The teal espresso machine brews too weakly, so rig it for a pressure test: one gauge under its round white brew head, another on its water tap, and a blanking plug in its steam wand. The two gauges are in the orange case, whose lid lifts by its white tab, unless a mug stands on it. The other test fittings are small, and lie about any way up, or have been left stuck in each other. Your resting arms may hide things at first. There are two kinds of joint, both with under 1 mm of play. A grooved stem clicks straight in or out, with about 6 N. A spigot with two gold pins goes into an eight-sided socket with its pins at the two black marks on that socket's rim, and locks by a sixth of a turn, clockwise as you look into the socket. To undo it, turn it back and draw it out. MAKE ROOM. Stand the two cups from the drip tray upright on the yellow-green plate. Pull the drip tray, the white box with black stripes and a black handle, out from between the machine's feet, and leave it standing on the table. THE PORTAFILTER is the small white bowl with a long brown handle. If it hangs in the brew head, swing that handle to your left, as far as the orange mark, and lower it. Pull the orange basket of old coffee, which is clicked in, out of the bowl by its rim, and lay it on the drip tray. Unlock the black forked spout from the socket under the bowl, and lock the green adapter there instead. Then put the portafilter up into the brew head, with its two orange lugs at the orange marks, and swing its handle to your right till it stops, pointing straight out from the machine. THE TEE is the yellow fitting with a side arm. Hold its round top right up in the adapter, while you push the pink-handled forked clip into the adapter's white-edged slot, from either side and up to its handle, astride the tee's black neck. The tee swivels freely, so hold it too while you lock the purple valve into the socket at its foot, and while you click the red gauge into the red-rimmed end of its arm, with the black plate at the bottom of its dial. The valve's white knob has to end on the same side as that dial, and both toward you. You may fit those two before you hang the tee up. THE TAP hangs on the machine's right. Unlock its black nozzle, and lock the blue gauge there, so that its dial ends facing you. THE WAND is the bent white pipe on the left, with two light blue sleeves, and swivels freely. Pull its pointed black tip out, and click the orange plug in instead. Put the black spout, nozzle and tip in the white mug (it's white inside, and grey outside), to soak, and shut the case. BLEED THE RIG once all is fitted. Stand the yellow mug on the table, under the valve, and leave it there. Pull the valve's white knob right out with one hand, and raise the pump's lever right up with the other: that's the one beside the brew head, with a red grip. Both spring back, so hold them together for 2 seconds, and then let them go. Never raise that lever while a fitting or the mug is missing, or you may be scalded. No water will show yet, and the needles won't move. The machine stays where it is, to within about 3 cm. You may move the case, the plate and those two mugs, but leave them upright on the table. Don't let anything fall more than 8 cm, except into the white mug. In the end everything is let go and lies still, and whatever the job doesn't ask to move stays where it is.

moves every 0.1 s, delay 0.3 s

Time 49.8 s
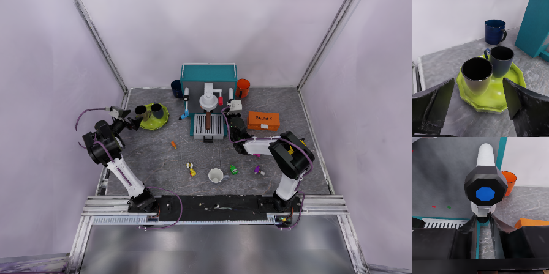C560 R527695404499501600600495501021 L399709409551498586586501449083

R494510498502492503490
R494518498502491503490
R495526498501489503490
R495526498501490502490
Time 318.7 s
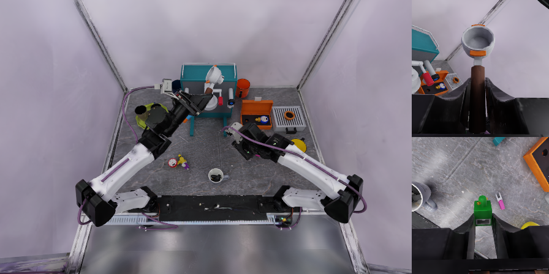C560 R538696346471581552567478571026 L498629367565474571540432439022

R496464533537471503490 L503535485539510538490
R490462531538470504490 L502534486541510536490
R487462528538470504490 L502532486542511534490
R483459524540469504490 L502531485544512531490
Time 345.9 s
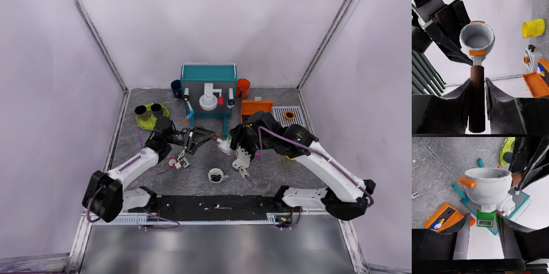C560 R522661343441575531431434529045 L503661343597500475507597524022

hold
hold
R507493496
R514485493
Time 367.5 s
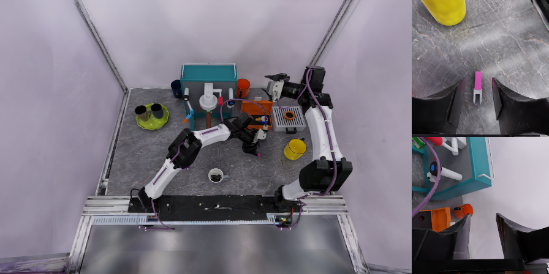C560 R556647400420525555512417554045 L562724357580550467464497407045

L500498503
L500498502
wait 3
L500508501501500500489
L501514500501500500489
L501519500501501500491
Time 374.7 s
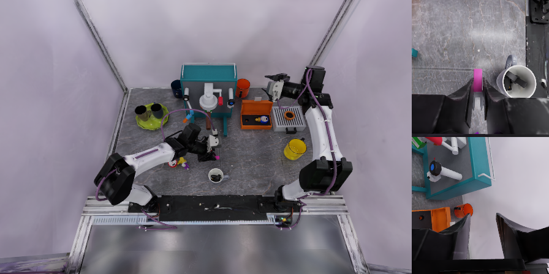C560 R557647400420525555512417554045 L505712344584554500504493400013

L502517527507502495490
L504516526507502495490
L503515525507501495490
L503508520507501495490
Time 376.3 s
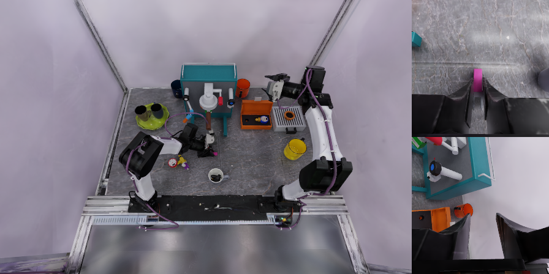C560 R557647400420525555512417554045 L505732357587550499503494400013

L502496509505500498490
L501496508505500498490
L501496508505500498490
L501497507504500499490
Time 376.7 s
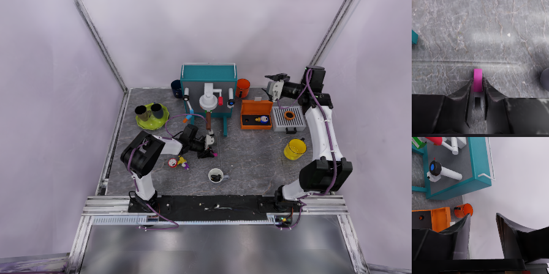C560 R557647400420525555512417554045 L505734357587550499503493400013

L500498505
L500499503
L500499502
L501499502
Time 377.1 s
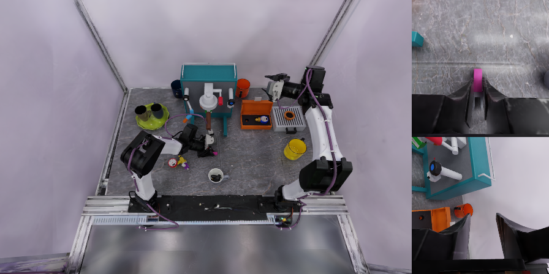C560 R557647400420525555512417554045 L505733359587549501503497400013

hold
hold
hold
L501498501
L501498501
L501498501
L501498501
L501498501
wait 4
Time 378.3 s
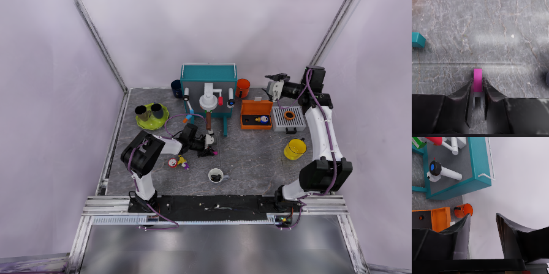C560 R557647400420525555512417554045 L505733359587549501502498400013

L500500500500500500524
L500500500500500500524
L499500500500500500522
hold
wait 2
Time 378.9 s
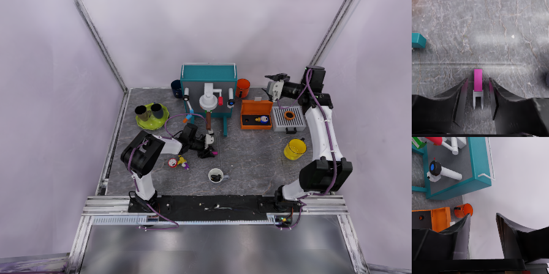C560 R557647400420525555512417554045 L505733359587548501502498400036

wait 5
R500500500499500500489 L488501499
R500499500500500500489 L477502499
R497504498498500502491 L464498496495495500500
R494510496496499503500 L457493490490492500500
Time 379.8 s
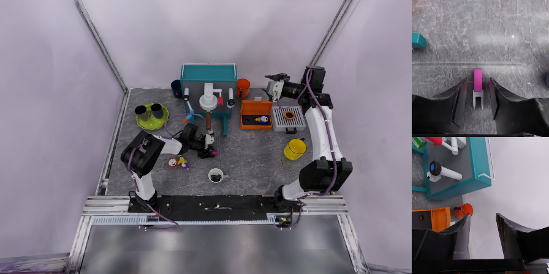C560 R557647400420525555512417554044 L505733359587548501502498400036

R486521491492497506500 L456484483481483500500
R481529488490495508500 L458477481474476499500
R475534485488493510500 L461479477467470499500
R469534482488491511500 L464483477462466499500
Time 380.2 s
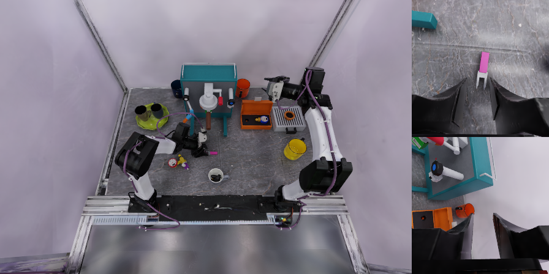C560 R557649399420525555513418556034 L495731362587549507511496401036

R467533481488490511500 L468492478459464500500
R467532480488490511500 L471497479456462501500
R468532480488490511500 L475501479456461501500
R468533479488490511500 L478502479456460502500
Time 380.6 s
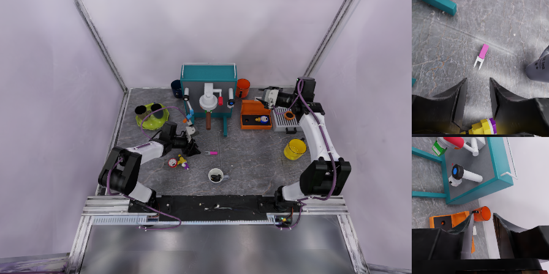C560 R552662395417527549517428567034 L484721359585548520535474410036

R468534479488490511500 L480502479456459502500
R468534479487490511500 L481503480456459502500
R468533479487490510500 L482503482457458501500
R469534479487490510500 L483501484458458501500
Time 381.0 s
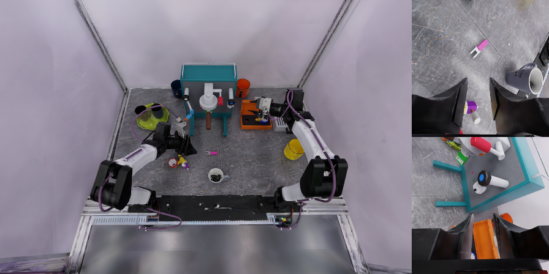C560 R544675389412526540518440578034 L479716355578556529560447441036

R469538478485489510500 L484497486460458501500
R470543478484489509500 L485495487461458502500
R470546478482489509500 L484496486461458502500
R470546477482489508500 L483498484460458502500
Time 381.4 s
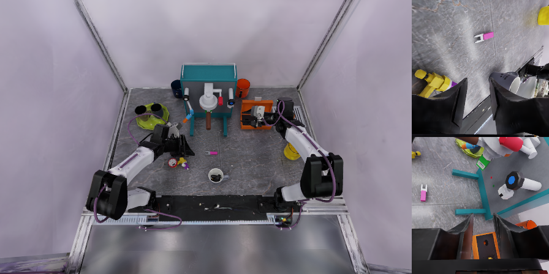C560 R536687383408523531517452586034 L475715350567567531573433488036

R470545475482489508500 L482501482460458502500
R469545474482489508500 L480503481460458503500
R469545472482488508500 L480506481460459503500
R468545471481487508500 L479509480460459503500
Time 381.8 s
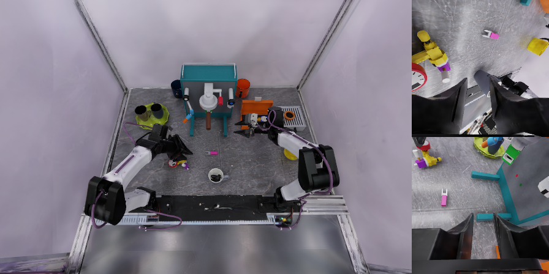C560 R529702376405521521513469594034 L472712346556578528568437537036

R467545469481486507500 L480514480460459503500
R467545467481486507500 L480519480459460504500
R475530475487489506500 L485516484469471504500
R485514484493492505500 L489514487478481504500
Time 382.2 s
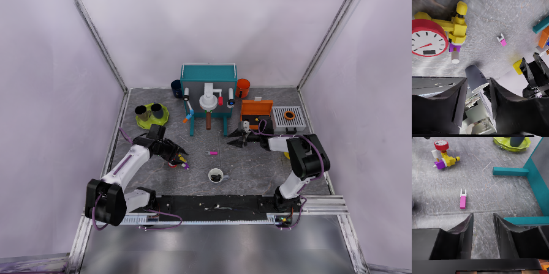C560 R521717368402519508506489599034 L468712342548586519546457578036

R493498493499495504500 L493510490487490504500
R495494496501496503500 L494508492492494503500
R496497495500496502500 L494508493493496504500
R496498494499496502500 L494508493494497504500
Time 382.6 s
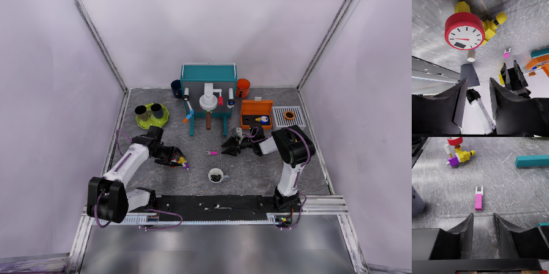C560 R515728362401516499499503600034 L465714340544589509524479595036

R497499495499496502500 L495507493495498503500
R497500496499497501500 L496506495496499503500
R498501497 L497505496497500502500
R498502499 L498504497
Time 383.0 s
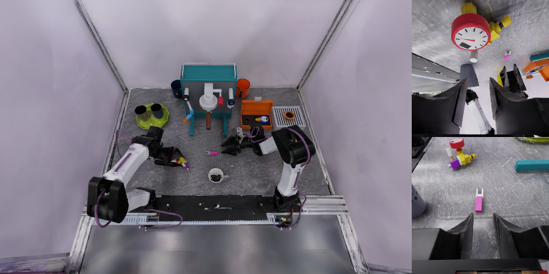C560 R514727362401514497498502600034 L464715339543590507521483596036

R499503501 L499502498
R500503501
R500502502
R500501502
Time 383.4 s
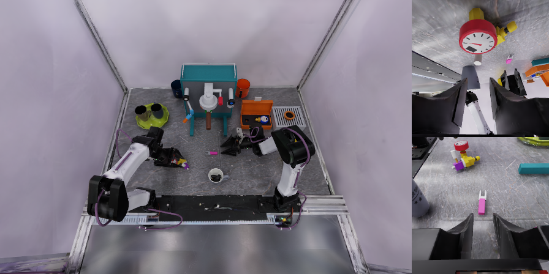C560 R514726361401513495495502600034 L464716338541591504520486597036

R500500502
hold
hold
hold
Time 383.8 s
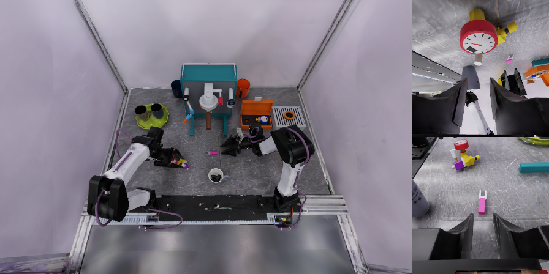C560 R513727361401513495495503600034 L464716338541591504520487597036

hold
hold
hold
R493504499501504500500 L505507502499501502500
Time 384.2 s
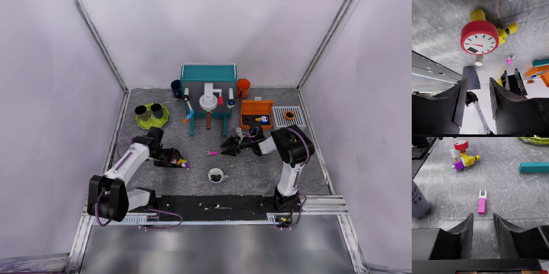C560 R513727361401513495495504600034 L463716338541591504520487597036

R487508497501507499500 L508514504498501504500
R485509496501508499500 L509516505497502505500
R486509497500507499500 L508517506498501505500
R490506503501507500500 L506514508500499503500
R492505504501507500500 L506512509502499502500
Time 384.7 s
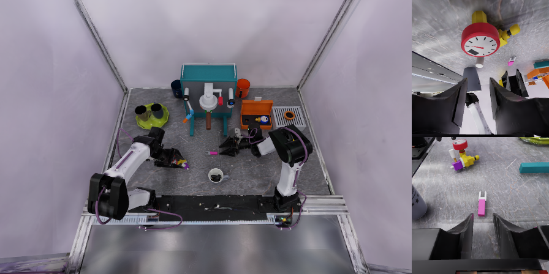C560 R511728360401514496496503600034 L464718337539592501522489597036

R494504503501506500500 L505510507
R495503502501505500500 L506510507
R495503501501504500500 L505510506
R495505501501503500500 L506511506
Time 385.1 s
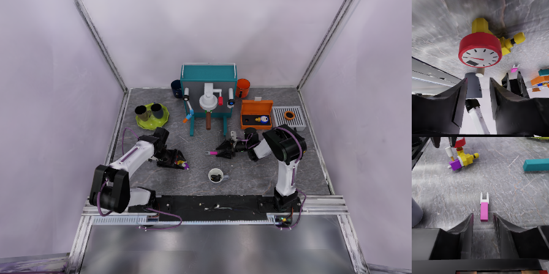C560 R507731359401515499499504600034 L465722338536593498524493597036

R494505501 L505511506
R496503502501503501500 L505507506
R498499503502503501500 L504504506
R499498504501503501500 L504502505
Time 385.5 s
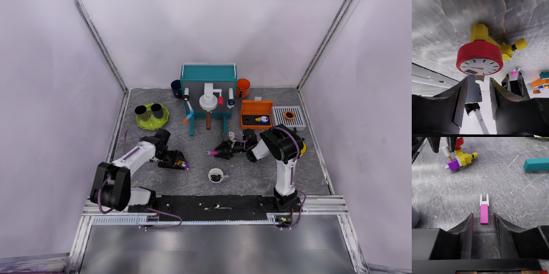C560 R505732359401516500500504600034 L466725338536593498524493597036

R500499503501503500500 L504502504
R500499503501503500500 L504502504
R500499503501503500500 L503502504
R500499502 L503501503
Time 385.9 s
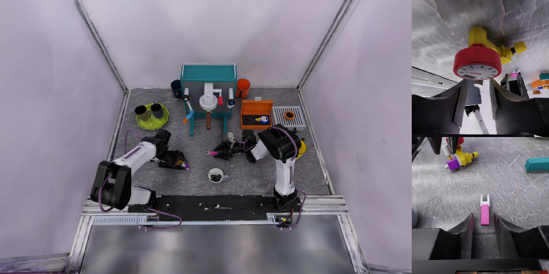C560 R505733359401515500501503600034 L466726338536593499523492597036

L501501503
hold
R501500498
R501501497
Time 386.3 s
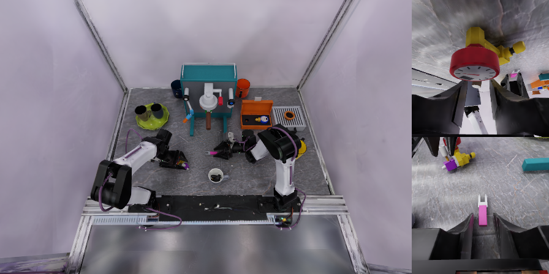C560 R504733360401515502503502600034 L467727339536593500523491597036

R501501497
hold
hold
hold
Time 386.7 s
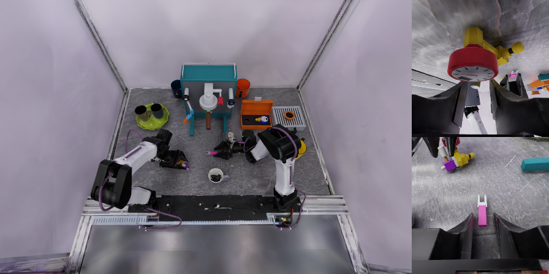C560 R505733360401515503504502600034 L467727339535594500523491597036

R500499500500500500466 L500499500500500500463
R500499500500500500466 L500500500500500500463
R500499500500500500478 L500499500500500500476
R500499500500500500487 L499501498499500501487
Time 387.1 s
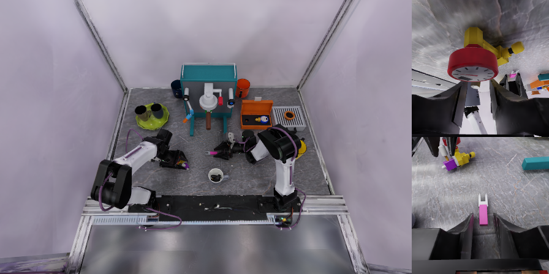C560 R505733360401515503503503600028 L467727339535594500523491597030

R500499500500500500487 L499501498499500501487
R500499500500500500487 L499501498499500501487
L499501498
L500500498
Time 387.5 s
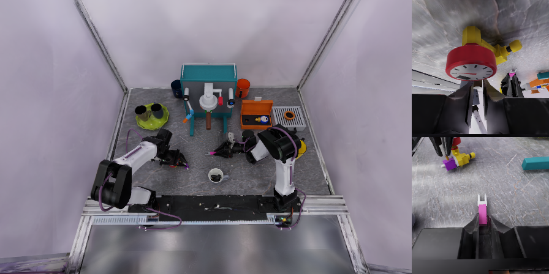C560 R505733360401515503504503600013 L467727340536593501523490597013

L500500498
L500501498
L500500498
L500500498
L500500498
R500488500 L500489499
R500477500 L500478499
R500468501 L502470502501500501490
R500464502500501500490 L505465508505500500490
R503470507499507498490 L519475527519503503490
R506475513497514497490 L531487544530506506490
R508476519497519496490 L539495555540508508490
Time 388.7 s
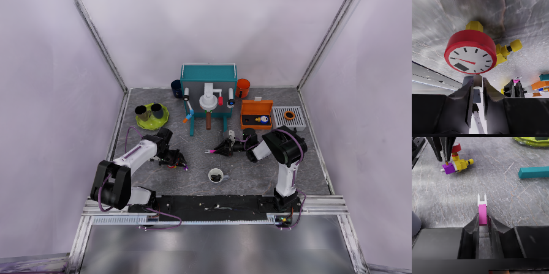C560 R505726360401514503503500600013 L467723339533594498523494597013

R510477521497522496490 L542496568548508508490
R511478522497523496490 L539492573553506507490
R512479523497524496490 L536489572555506507490
R512479523497525496490 L530486567555506508490
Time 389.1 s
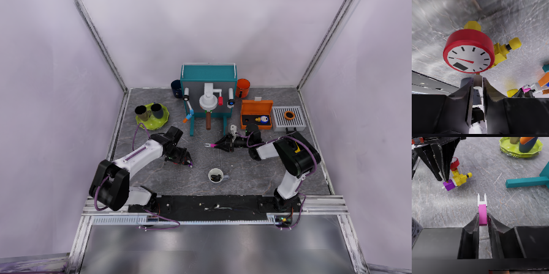C560 R506715363402515514514498599013 L474723343525596512536479591013

R512479524497526497490 L527482565556507508490
R512477526498526498490 L525475566557508508490
R513474529499526499490 L525468566558509507490
R513470531500527500490 L525461572559509507490
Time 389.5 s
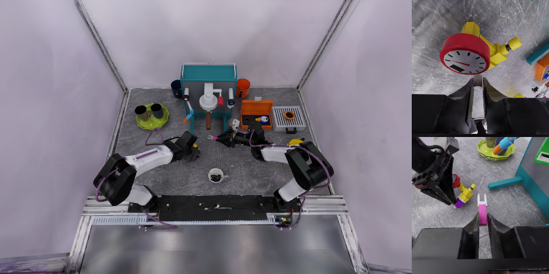C560 R508706368407517534534497594013 L484727355518586547550451571013

R512464532502527501490 L524457574559510507490
R511462531503525501490 L523453578557509506490
R512463529503524502490 L522449580556510506490
R505473529502518502490 L517448565546507502490
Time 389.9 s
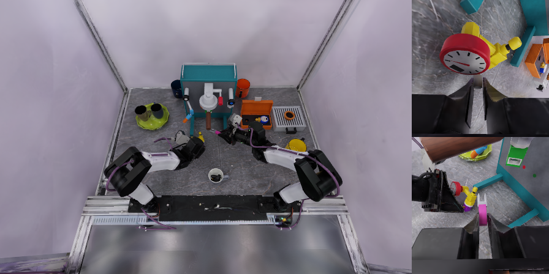C560 R512701373418520553554497584013 L490729368517562576564434539013

R498482528501513502490 L510447551537504499490
R496488522501508501490 L508446534528502496490
R496493517501505501490 L508445522522502493490
R498497512501503500490 L508449518518501492490
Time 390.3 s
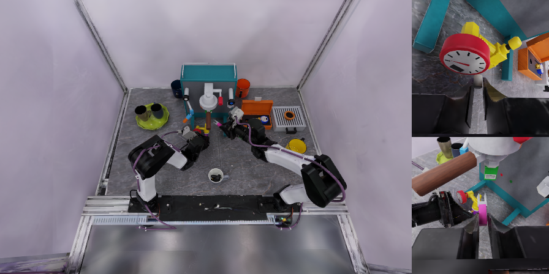C560 R513693378428518567568496573014 L494730383521537590574434510013

R498494510 L507455516515500492490
R497494510 L506458515514500492490
R497494510 L506460514513500491490
R498494508 L504466511511500491490
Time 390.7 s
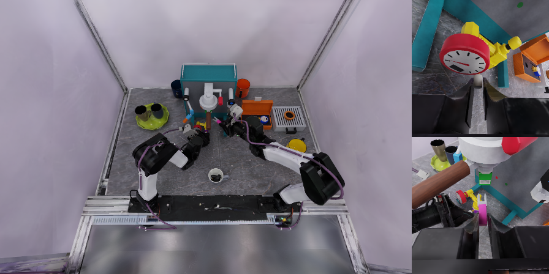C560 R513692381431518570571496571014 L495727386523529593576435502013

R499494506 L504473507508500493490
R500494503 L504479504506501494490
R500495502 L504485502504501496490
R500497501 L502491501502501497490
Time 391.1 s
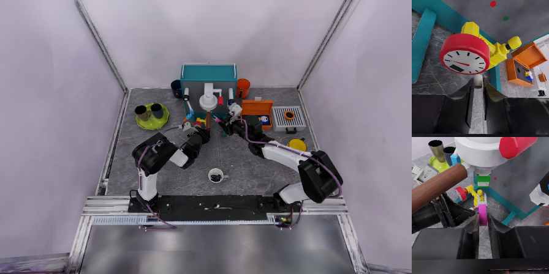C560 R512692383432519571571496570014 L495722389523521595574433497013

L501498500
L500502499
L500503499
L500503499
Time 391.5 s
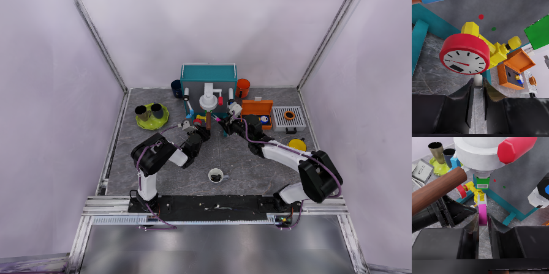C560 R512691383432518571572496570014 L496717390524515596571430494013

L500503499
L499503499
L499503499
L499503499
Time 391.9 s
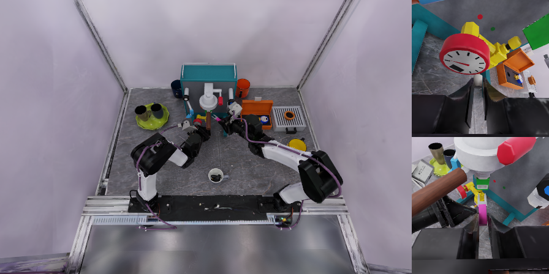C560 R512690383432517571572496570014 L496716390524515596571430493013

L499503499
L499504499
L499504499
L499504499
L500503500
L500502500
hold
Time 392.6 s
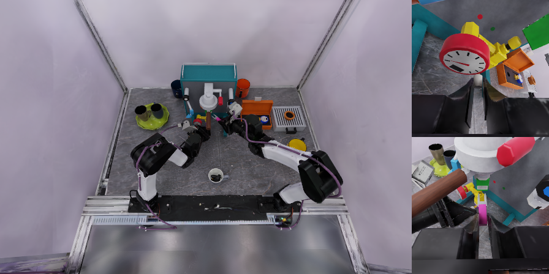C560 R512690383432517571572495570014 L496717390524516596571430493013

hold
hold
hold
L502500500500500504490
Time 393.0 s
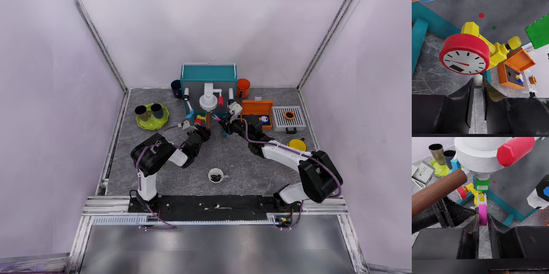C560 R512690383432517571572495570014 L496717390524516596571430494013

L504500500499500508490
L504499501499500508490
L504497500500500506490
L501494500501500504490
L500493499501499503490
L501493500501499503490
L501493500
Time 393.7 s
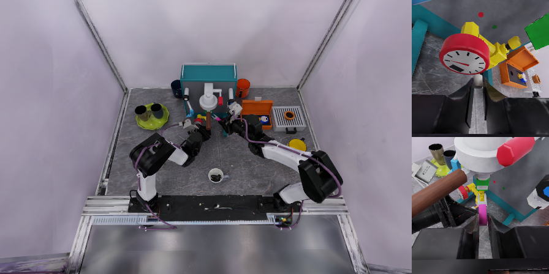C560 R512690383432517571572495570014 L497717391524519595574433495013

L501496500
L501498500
L501497500
L501497500
